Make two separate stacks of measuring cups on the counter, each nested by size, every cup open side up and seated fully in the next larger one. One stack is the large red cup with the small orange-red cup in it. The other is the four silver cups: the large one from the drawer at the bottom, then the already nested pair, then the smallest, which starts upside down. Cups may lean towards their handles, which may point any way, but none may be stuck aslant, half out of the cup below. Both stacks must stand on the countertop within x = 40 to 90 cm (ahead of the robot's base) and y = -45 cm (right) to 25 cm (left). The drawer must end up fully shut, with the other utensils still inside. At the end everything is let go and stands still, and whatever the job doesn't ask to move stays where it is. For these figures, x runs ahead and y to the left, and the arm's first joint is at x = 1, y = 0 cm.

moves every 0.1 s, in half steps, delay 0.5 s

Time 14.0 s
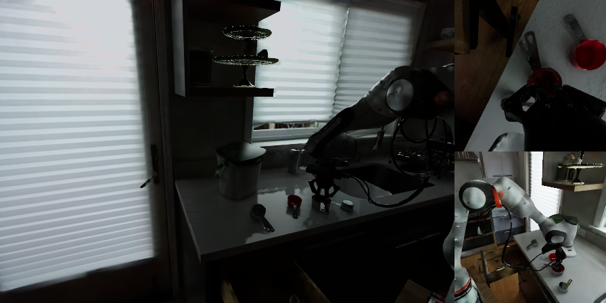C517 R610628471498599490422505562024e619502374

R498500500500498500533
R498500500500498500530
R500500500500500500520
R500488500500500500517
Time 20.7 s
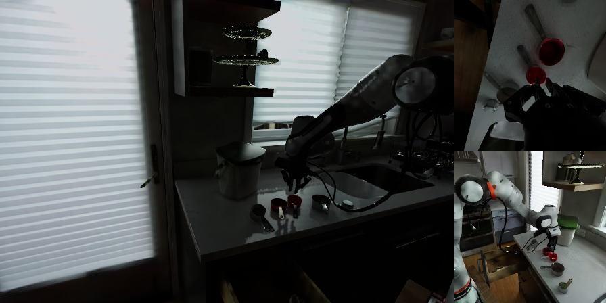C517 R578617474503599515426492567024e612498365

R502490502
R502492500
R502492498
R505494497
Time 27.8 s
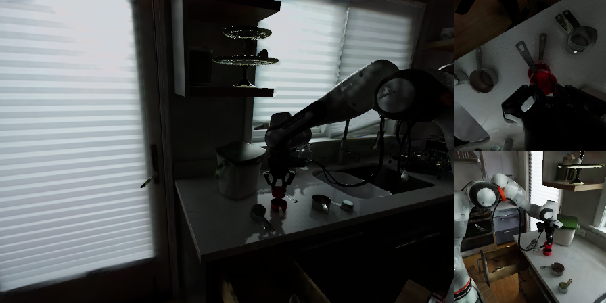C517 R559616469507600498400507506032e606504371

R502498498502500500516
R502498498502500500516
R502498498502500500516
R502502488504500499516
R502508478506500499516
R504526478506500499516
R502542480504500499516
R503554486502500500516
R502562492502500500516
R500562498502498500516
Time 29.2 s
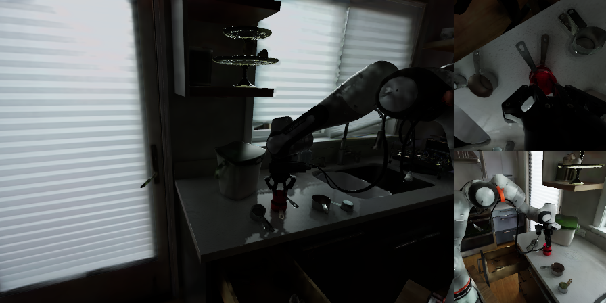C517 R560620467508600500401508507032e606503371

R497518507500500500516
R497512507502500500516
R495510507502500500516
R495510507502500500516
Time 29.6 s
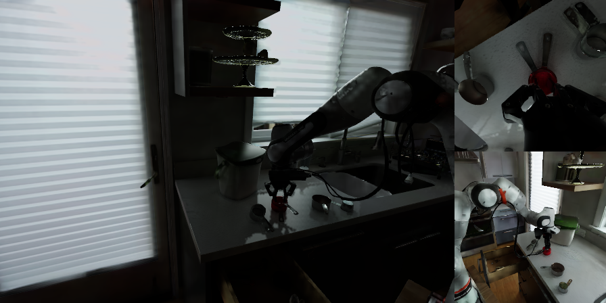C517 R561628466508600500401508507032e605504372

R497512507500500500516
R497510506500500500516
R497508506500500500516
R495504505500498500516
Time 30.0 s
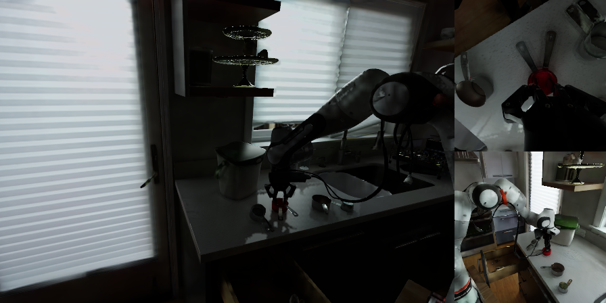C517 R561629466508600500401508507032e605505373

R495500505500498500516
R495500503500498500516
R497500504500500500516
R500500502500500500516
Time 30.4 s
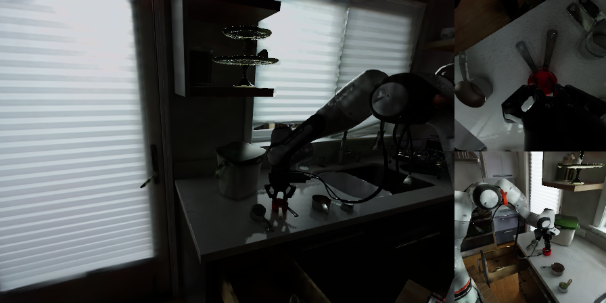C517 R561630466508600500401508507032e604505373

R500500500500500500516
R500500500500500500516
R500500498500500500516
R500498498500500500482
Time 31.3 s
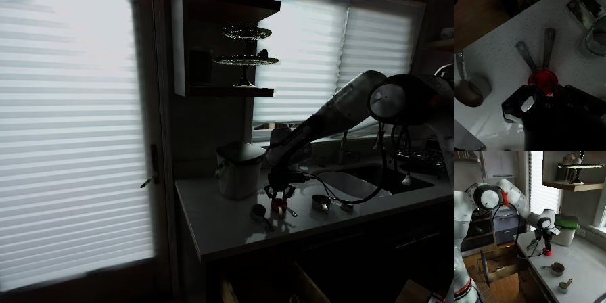C517 R560630467508600501401508507032e604506374

R500496498
R500500500
hold
hold
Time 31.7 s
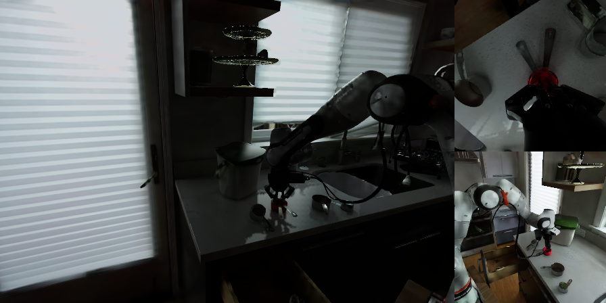C517 R560630467508600501401508507015e604506374

hold
R500490500
R500478500
R498454500
R499430496
R486412475504490503500
R476402457511480506500
R454410422522462512500
R439422393532446516500
R428442366541434520500
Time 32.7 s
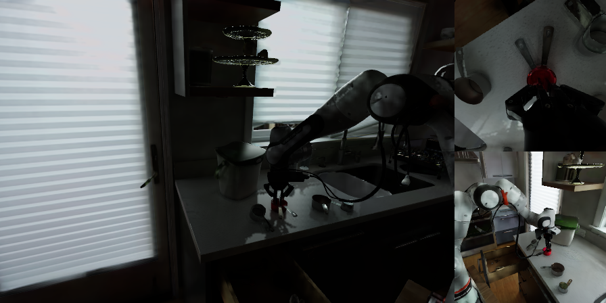C517 R560628469507600502400507507014e604505373

R427456352546426523500
R440482356543430520500
R454504369539438518500
R483518407528458512500
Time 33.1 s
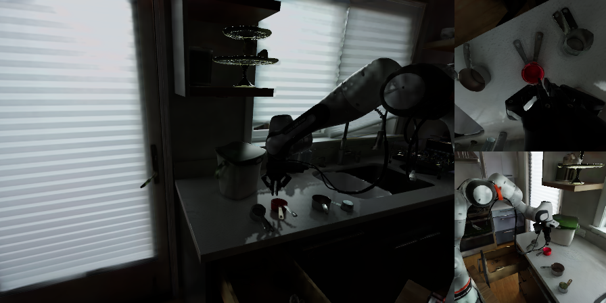C517 R553615467502599510400502497014e606500366

R501526441517474505500
R512516470510486502500
R511502486506490499500
R510494492504494499500
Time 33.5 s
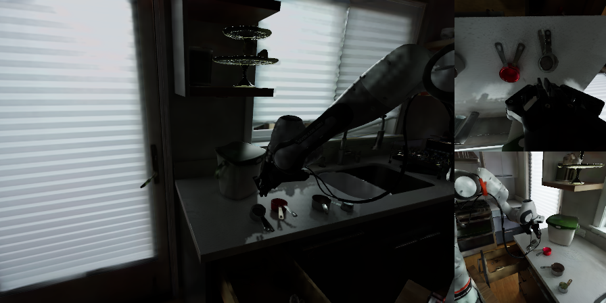C517 R537610450483594529407495464014e611493353

R509492494502494498500
R509492494
R509492494
R509494494
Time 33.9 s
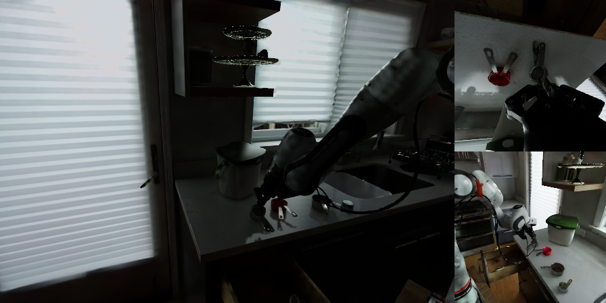C517 R535614441476591534412494452014e612491349

R509494494
R505496495
R503498494
hold
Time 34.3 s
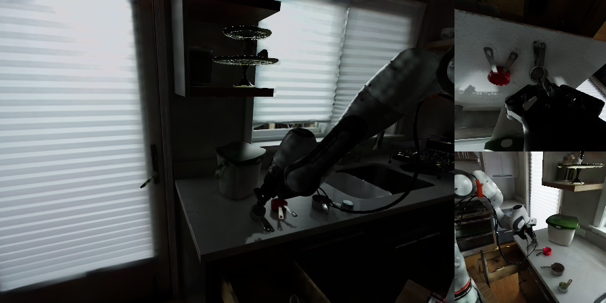C517 R535614441476591534413495451014e612491349

hold
hold
hold
hold
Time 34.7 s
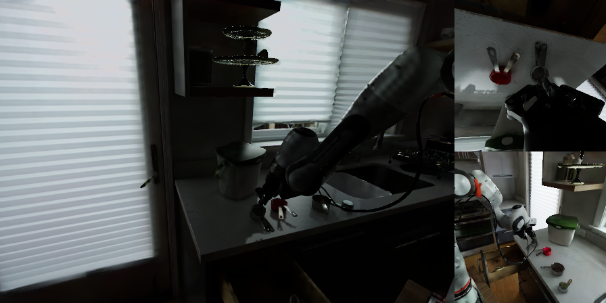C517 R536613441476591535414496450014e613491348

hold
hold
hold
hold
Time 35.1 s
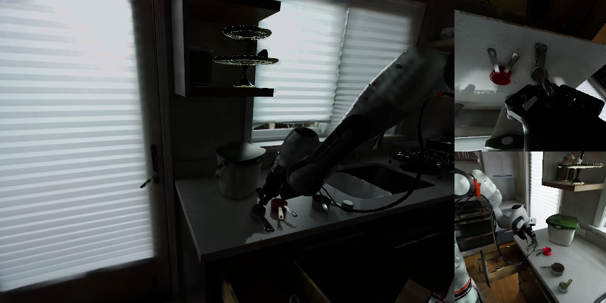C517 R536613440475591535414496450014e614491348

hold
R498502502500500500540
R497502504500500500540
R498502502500500500540
R498502502500500500540
R495508505500500500540
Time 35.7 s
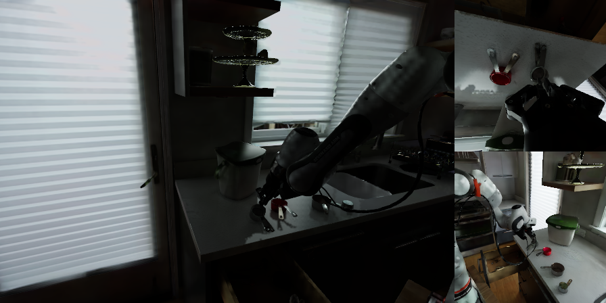C517 R536613440475591535414496450014e614491348

R494516509500500500540
R489532514500500500532
R486546520500500500523
R483556525500500500513
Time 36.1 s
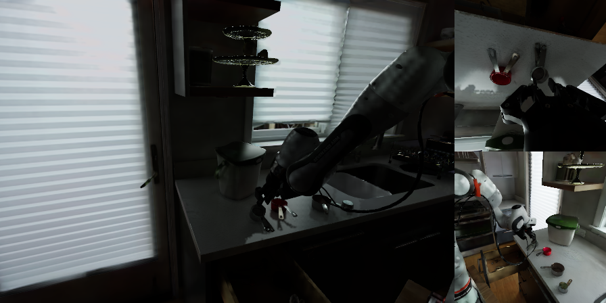C517 R536613440475591535414496450042e614491348

R482560531
R481558533
R482554531
R483542527
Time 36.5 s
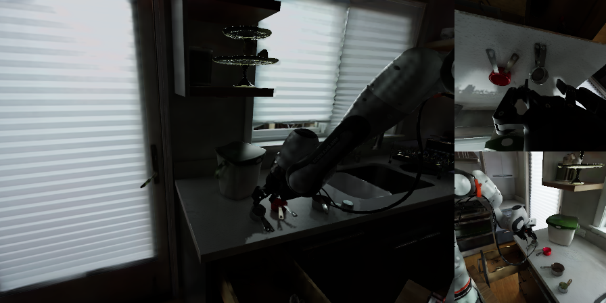C517 R536615440475590534414495450080e613491349

R482530521
R485518515
R488510512
R492506509
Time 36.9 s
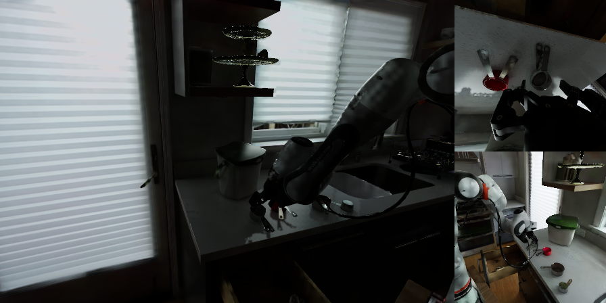C517 R535622443474591534414495449088e609494355

R494504509
R497504507
R497504506
R498504502
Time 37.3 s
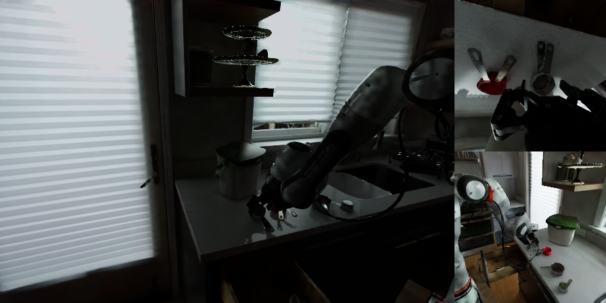C517 R533626445474591534414495449088e606497359

hold
hold
hold
hold
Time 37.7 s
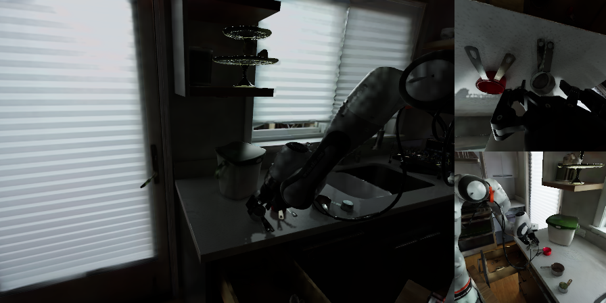C517 R533627446475590535414495449088e605497359

hold
hold
hold
hold
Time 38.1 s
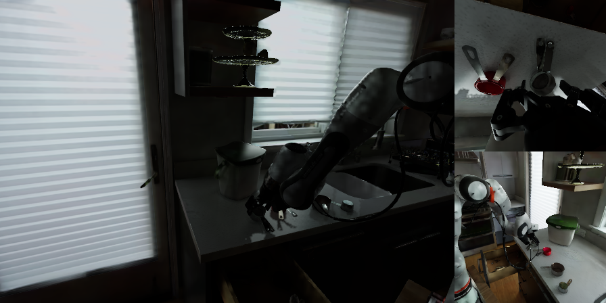C517 R532627446475590535414495450088e605497360

hold
R502498500500500500460
R502498500500500500460
R502498500500500500460
R502498498500500500460
R502486498500500500460
R502476498500500500460
R512448502500500500460
R520424504498500498460
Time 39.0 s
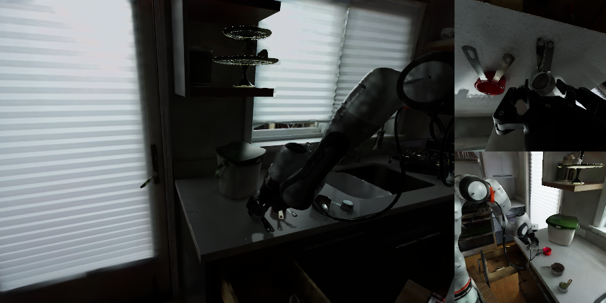C517 R532627446475590535414495450069e605497360

R560420516493500493490
R595422522488498490490
R630442531482498486490
R652460535479496484490
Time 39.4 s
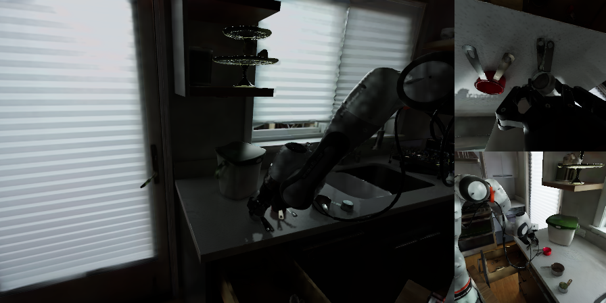C517 R532626446475590535414495450061e605497359

R662474539475496483490
R659482541474496485490
R658484545474496485490
R656486546474496485490
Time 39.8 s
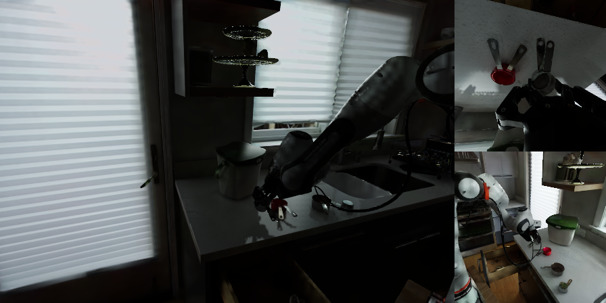C517 R540617451477592533413496451061e611494355

R654486546474496487490
R653488550474494487490
R645492552474494487490
R636498555476494487490
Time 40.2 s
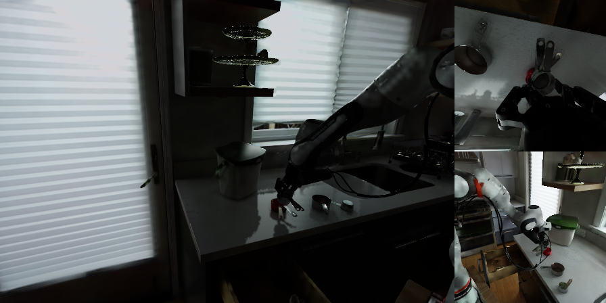C517 R566614458487596523412499452061e618492353

R601502546480494490490
R570506538483494493490
R532506522489494496490
R510506514493494497490
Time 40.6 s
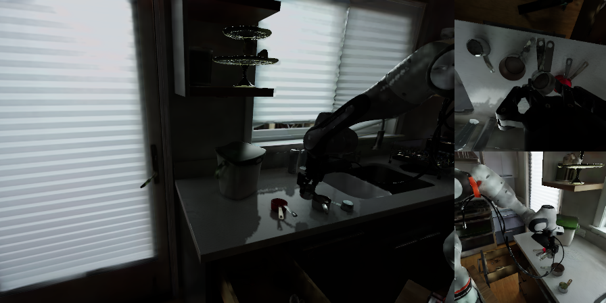C517 R592611465495599512412501453061e621492355

R499504506494494499490
R496502501494494499490
R496500499496494501490
R496500499496494501490
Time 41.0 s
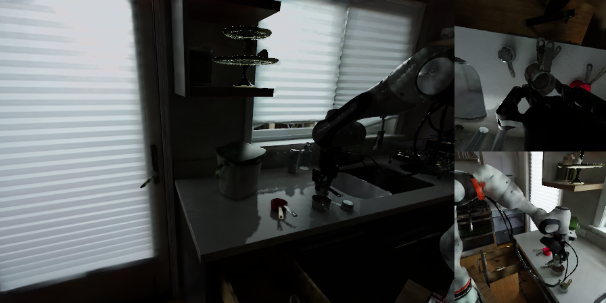C517 R609611471500600504412502453061e623494361

R496500501
R496500501
R496502501
R496502499
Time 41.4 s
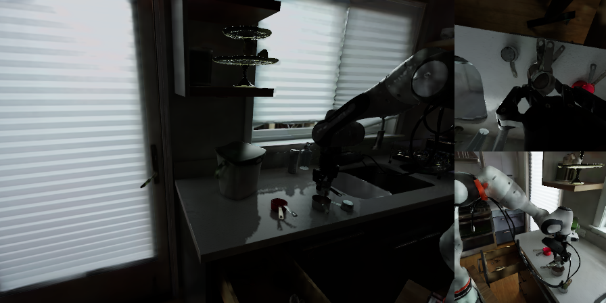C517 R610611473501600503412502453061e623495363

R496502499
hold
hold
hold
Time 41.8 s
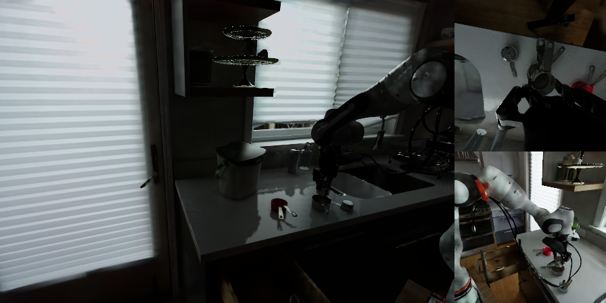C517 R610611473501600501413502451061e623495364

hold
hold
hold
hold
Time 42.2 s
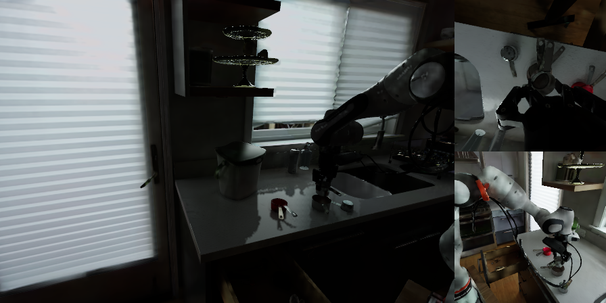C517 R610611473501600501413501450061e623495364

hold
hold
R500508498
R500518498
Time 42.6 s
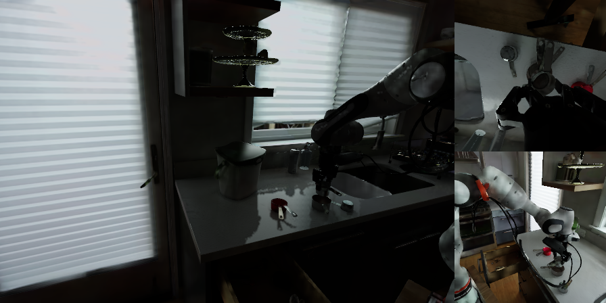C517 R610611473501600501413501451061e623496364

R500538498
R500556498
R500564500
R502566500
R502552500
R500538500
R500522502
R500512502
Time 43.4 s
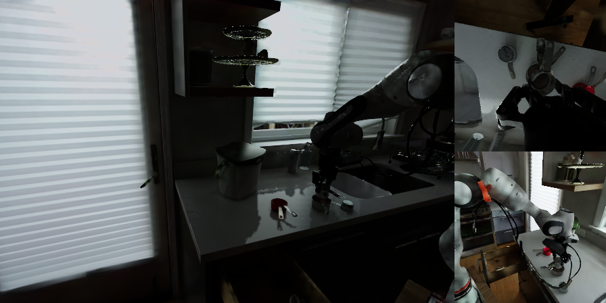C517 R609615472500600499413500451061e623496366

R500506500
R500504500
R500506500
R500504498
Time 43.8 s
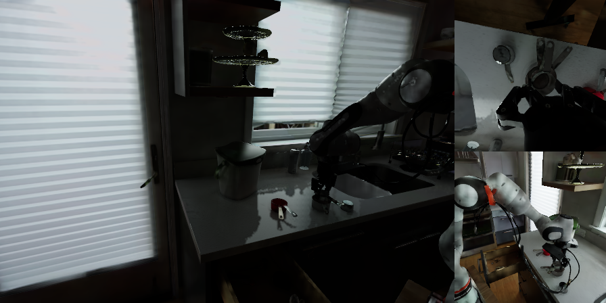C517 R610622472501600499413500451061e622498369

R501504496
hold
hold
R500496498
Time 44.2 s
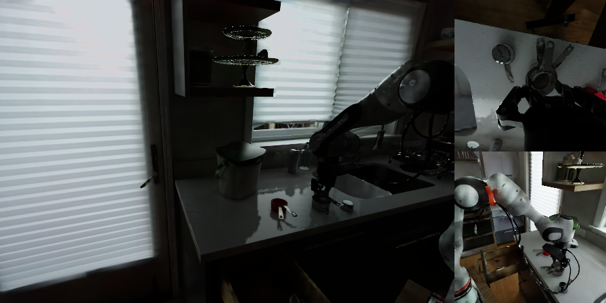C517 R609623473500600500413500451061e622499370

R500494498
R500494498
R500494498
R500496498
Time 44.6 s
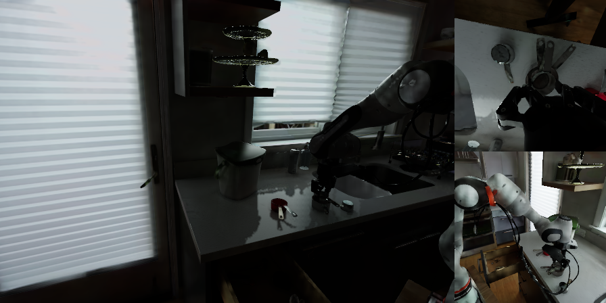C517 R610624473500600501413501451061e622499370

R500496498
R501498496
hold
hold
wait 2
